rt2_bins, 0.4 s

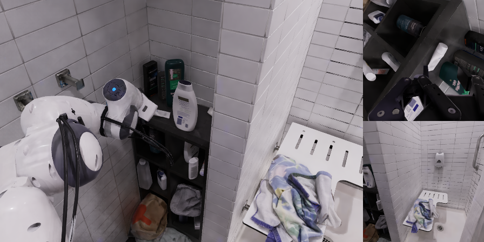R 827 -22 221, 67 -15 -72, 74 20 64, 52. Camera -93 -169 915, 78 1 -63, 1 -100 0

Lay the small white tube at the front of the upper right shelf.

0 137 129 124 140 126 113 106
